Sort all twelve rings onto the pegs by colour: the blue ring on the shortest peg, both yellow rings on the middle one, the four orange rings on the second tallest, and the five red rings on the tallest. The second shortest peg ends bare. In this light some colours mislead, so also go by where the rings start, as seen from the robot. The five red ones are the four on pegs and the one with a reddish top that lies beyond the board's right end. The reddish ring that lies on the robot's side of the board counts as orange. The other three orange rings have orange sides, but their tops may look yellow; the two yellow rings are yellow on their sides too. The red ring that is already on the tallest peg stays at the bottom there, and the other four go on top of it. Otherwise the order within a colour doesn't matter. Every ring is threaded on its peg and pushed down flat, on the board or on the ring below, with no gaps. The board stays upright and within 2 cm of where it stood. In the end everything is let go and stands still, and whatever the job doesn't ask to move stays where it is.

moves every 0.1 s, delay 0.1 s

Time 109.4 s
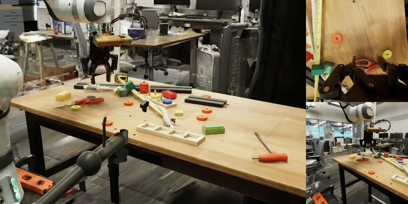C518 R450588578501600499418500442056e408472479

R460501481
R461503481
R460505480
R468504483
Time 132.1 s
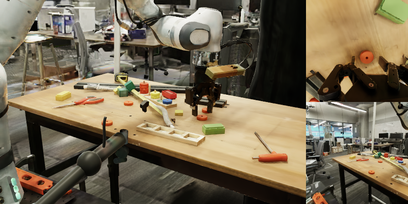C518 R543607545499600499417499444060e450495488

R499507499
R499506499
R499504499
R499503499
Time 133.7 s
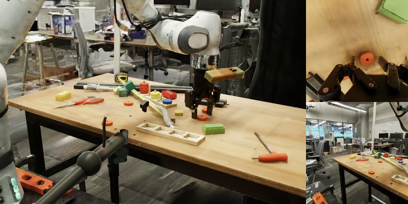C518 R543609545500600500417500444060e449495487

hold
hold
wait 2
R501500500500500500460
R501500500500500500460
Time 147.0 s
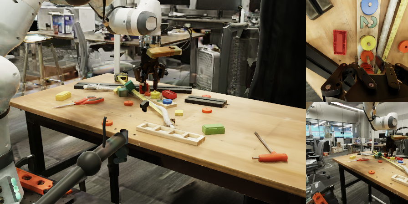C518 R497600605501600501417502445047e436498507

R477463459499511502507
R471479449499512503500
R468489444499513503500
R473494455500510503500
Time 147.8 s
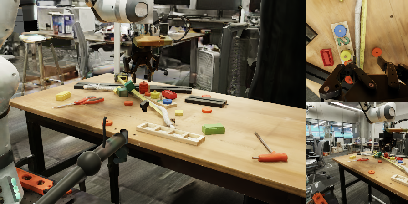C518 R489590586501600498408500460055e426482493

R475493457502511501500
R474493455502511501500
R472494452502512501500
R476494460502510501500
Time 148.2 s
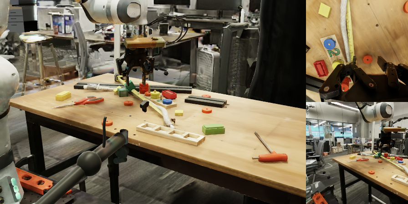C518 R484589575501600498405500469055e420477485

R476494459503511501500
R475494457503511501500
R473494453503512501500
R477494461502510501500
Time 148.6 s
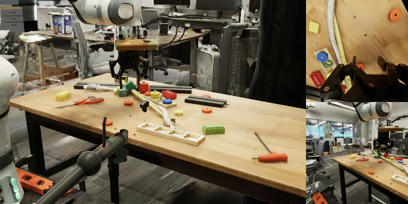C518 R479589564501600498403500477055e414473478

R477494460502511501500
R476494459503512501500
R474495454503513501500
R478495462503510500500
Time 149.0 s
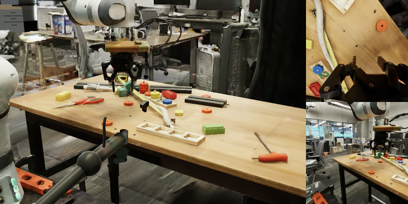C518 R473589553500600497401500486055e408470470

R478496461503511500500
R477498460503511500500
R477500459503512500500
R481499466503510500500
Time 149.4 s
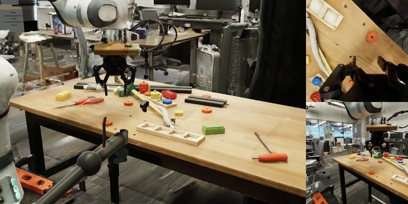C518 R468590542500600497400500495055e401468462

R484504474503509500500
R487508481503508500500
R490512485502508501500
R492513487502507501500
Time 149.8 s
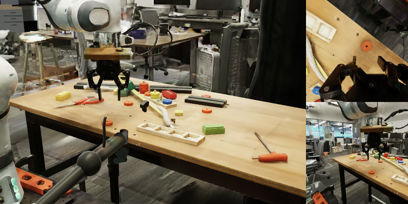C518 R465592535501600498400501501055e396468457

R493510490502506501500
R495506493502505501500
R496505495502505501500
R497505497502505501500
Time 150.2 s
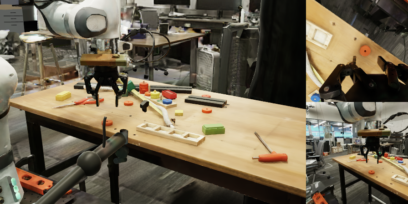C518 R463596532501600498400501504055e396468456

R498507498502505501500
R498508498502505501500
R499508499502505501500
R499506499502504501500
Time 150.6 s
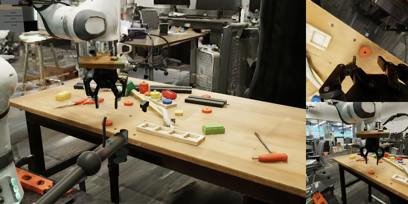C518 R463597532501600498400501506055e396468456

R499504500502504501500
R499502500502503502500
R499502500501503502500
R499501500501503502500
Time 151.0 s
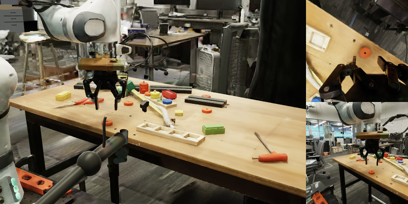C518 R463598532501600499400501508055e396468457

hold
hold
hold
hold
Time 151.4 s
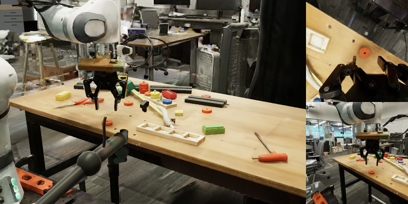C518 R463598531500600500401500510055e396468457

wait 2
R500506500
R500511500
R500517500
R500519500
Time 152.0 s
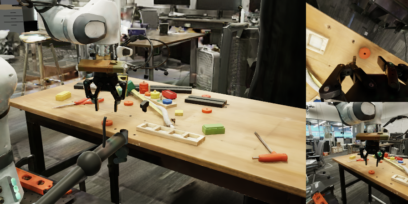C518 R463600531500600500401500510055e397468458

R500516500
R501514500
R501511501
R501509501
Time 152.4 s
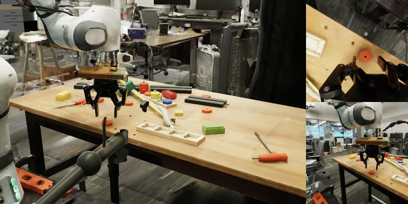C518 R462604531499600499401499510055e400468460

R501509501
R500509500
R500509500
R500508500
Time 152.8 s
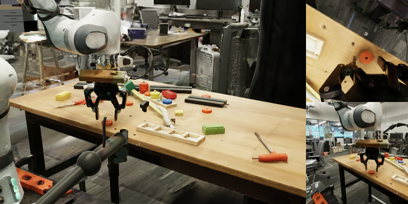C518 R463607531499600499401499511055e402468462

R500506500
R501505501
R501503501
R501502501
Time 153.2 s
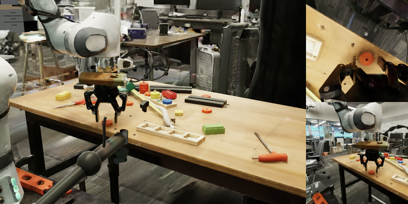C518 R463609531499600499401499511055e403469463

R500501500
hold
hold
hold
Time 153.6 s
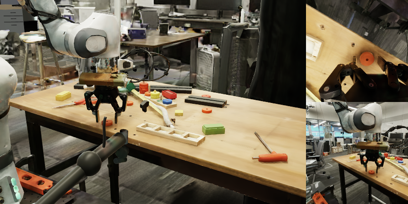C518 R463609531499600500401499511055e403469464

R500500500500499499460
R500500500500499499460
R500500500500499500461
R500499499500499500470
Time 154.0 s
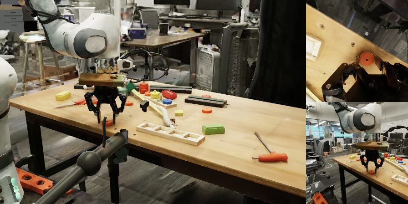C518 R463609532500600500401500510036e403469464

R500499499500500500477
R500499499500500500477
R500499499500500500477
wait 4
R500490498
R499481498
R500462500500496500490
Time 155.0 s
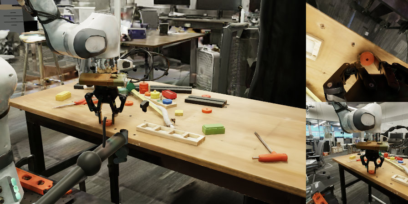C518 R463609532500600500400500510036e402469463

R500445502499492500490
R506439514500490500490
R510440524500488500490
R514459534499488500490
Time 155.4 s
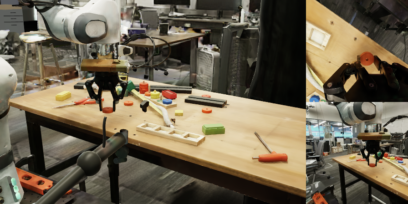C518 R464596533501600501400501503036e397468458

R516477541498488501490
R517491545497489502490
R519501548497489502490
R521505551496488502490
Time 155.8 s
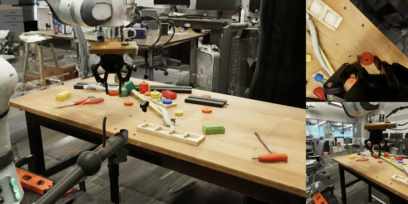C518 R468587543502600503400502492036e398468459

R523506552496488502490
R518505542496491502490
R518504542497491502490
R518503544497491502490
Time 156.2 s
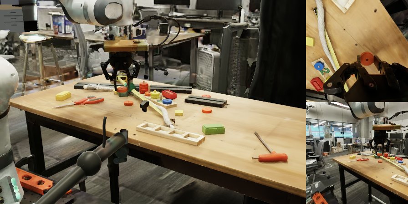C518 R474587555502600503402502482036e407470469

R520502548497490502490
R515502540497492501490
R517503542497491501490
R517503544496490501490
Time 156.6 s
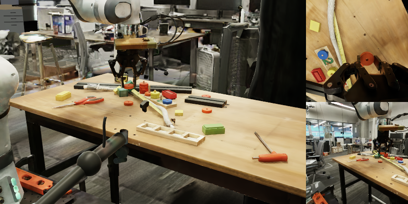C518 R479587566501600503404502474036e413472476

R520502549496489501490
R516503541497492501490
R517504542497492501490
R518504544497491501490
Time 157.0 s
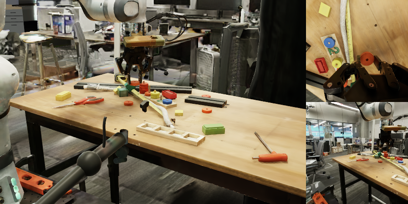C518 R484587576501600502406502465036e419476484

R520503549497489501490
R515503540497492501490
R515504542497492500490
R516505543497491500490
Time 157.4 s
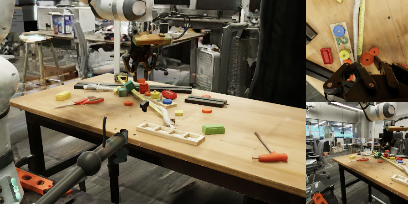C518 R489587586500600502410501457036e425481491

R515504542497491500490
R515506541497492500490
R513508538497492500490
R511509534497493500490
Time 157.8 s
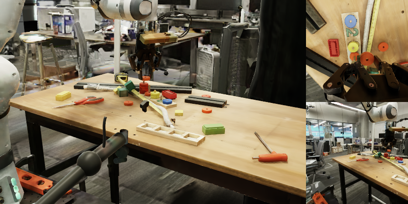C518 R494587596501600502413502450036e430487498

R508508528497495501490
R505510522497496500490
R503511517497496500490
R501512514498496500490
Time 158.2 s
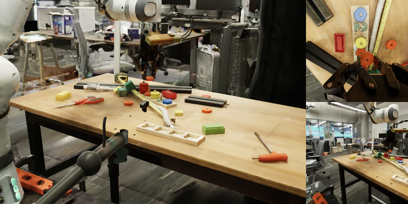C518 R497589602500600502416501446036e433492502

R499512512498497500490
R499510511498497500490
R498510510
R498511509
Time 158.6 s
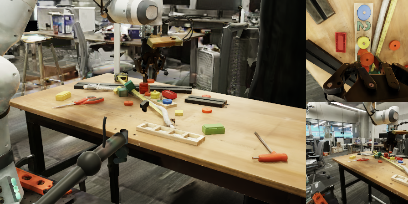C518 R497592603500600502417500444036e435495504

R498510509
R498507509
R498505509
R498503509
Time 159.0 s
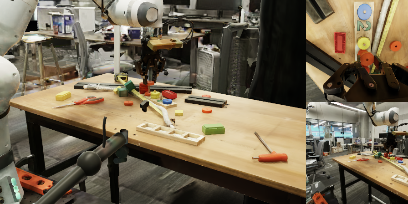C518 R497594603499600501417500444036e435495505

R498503509
R498503509
R498503508
R499503506
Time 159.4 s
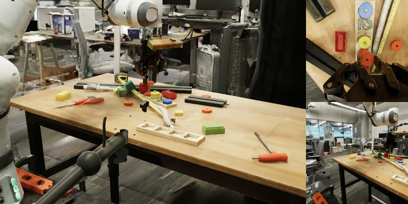C518 R497594604500600501418500443036e435496505

R500502502
hold
R501499498
R500498497
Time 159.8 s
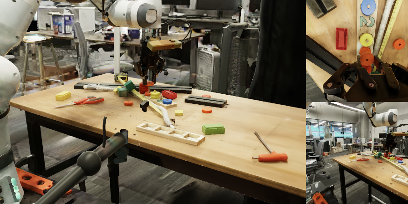C518 R497595606500600501418500442036e435497507

R500498497
R500499497
R500499498
R500499498
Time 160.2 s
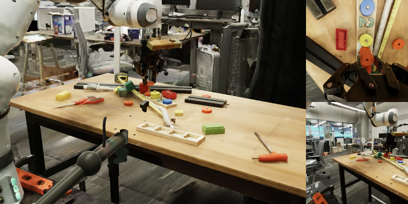C518 R497595605500600500418500443036e435497507

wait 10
R499502499
R499505500
R499506500
R499506500
R499506500
R500506500
R500506500
R500506500
R501505501
R501504502
R502503503
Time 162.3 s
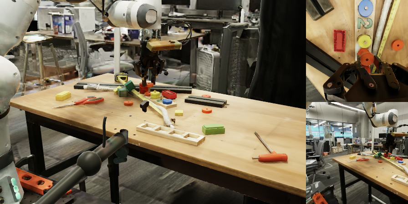C518 R496596604499600499418499443036e435497507

R502503503
R501504503
R501506502
R500508500
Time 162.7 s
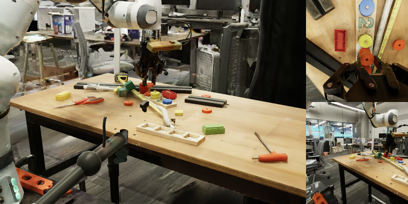C518 R497597605500600500418500443036e436498507

R500510499
R500510499
R500510499
R500507500
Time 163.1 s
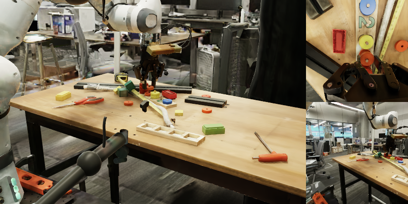C518 R496601605500600500418500443036e436498507

R500507500
R500507500
R501506500
R501505500
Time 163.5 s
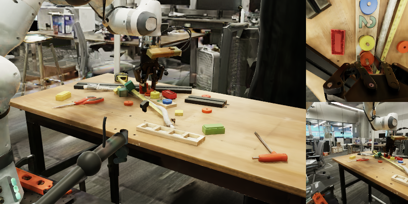C518 R496603605500600500418500443036e436499508

R501504500
R501502500
R501502500
R501502500
R501502500
R500502500
R500502500
R500502500
R500502500
R500502500
R500502500500501500514
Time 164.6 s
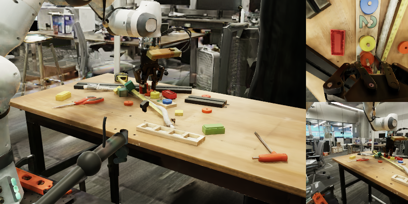C518 R496604605500600500418500443036e436499508

R500502500500501500510
R500502500500500500510
hold
R500496500
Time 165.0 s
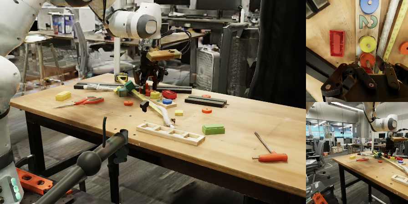C518 R496605605500600500417500444046e437500508

R500493500
R500493500
R500493500
R500494500
R499495499
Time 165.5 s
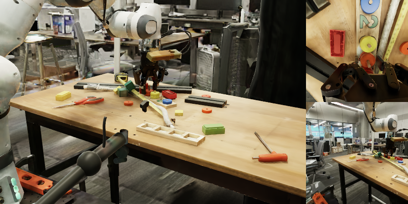C518 R497605605500600500417501444046e437500508

R499497499
R498492497
R497486495
R496474495
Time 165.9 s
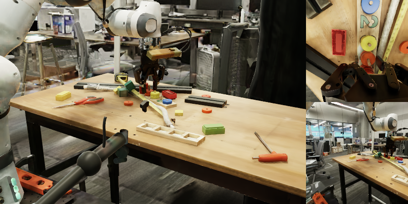C518 R497603605501600501417501444046e436499508

R496464495
R491462491499500501510
R487464487499500501510
R477475478499500502507
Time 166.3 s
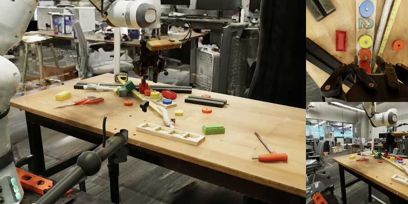C518 R497594604502600501417502444052e434495505

R467485469
R459494462
R455499459
R461501465
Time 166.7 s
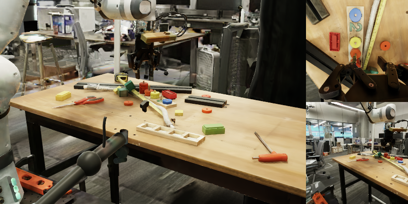C518 R489588596501600498418500443055e429488499

R465507468
R469510472
R474512477502502501500
R479515483502502501500
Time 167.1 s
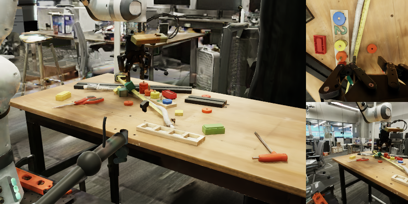C518 R483589589501600498418499442055e424482494

R483516489503502501500
R487516493503501501500
R489515495503501501500
R490512497502501501500
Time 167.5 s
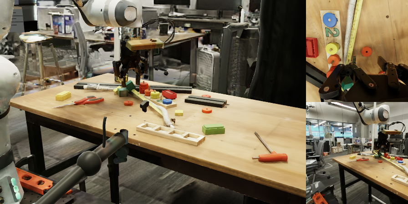C518 R479593585501600498418500442055e423480491

R492510498
R493509500502501501500
R494510501502502501500
R495510502502502501500
